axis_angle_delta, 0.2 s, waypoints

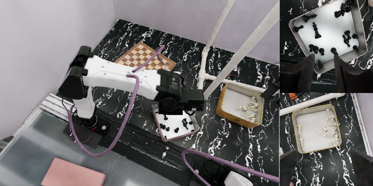R 292 -352 268, 79 -19 -58, -22 -98 2, 92. L 159 -24 141, 50 -1 -86, 30 -93 18, 34. Camera -120 -10 712, 45 20 -87, 42 -91 1

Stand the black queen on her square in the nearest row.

left position: -1.1 -2.3 -0.8; rotation: 0.40 0.85 0.34 4.3; gripper: 3.4
